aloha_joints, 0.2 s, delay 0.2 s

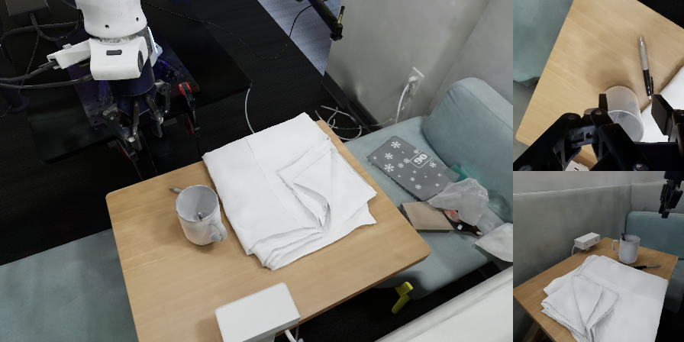R joints -1 -11 -11 -163 -17 160 -19, 384 -72 238, 10 -9 -99, -37 92 -12, 47. Camera 882 -125 717, -52 32 -79, 52 85 0
[-0.011, -0.198, -0.192, -2.839, -0.302, 2.795, -0.328, 0.53]

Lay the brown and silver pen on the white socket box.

[0.023, 0.039, -0.169, -2.796, -0.309, 2.966, -0.357, 0.54]
